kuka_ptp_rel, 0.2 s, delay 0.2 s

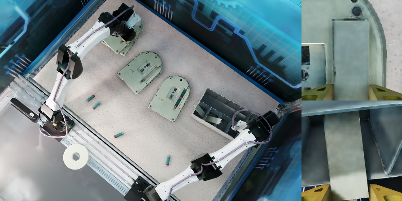R joints -18 149 151 -77 22 -113, 502 -534 94, 10 -42 -90, 99 6 8, 29. L joints -2 139 130 -59 3 5, 560 275 88, 37 -5 -93, -13 -99 0, 28. Camera 138 -195 1281, 17 13 -98, 62 -79 0

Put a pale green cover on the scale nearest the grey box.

R: PTP_REL {A1 0.46, A2 -2.86, A3 -0.76, A4 -0.29, A5 2.05, A6 0.42}
R: GRIP(24.4)
L: GRIP(24.4)
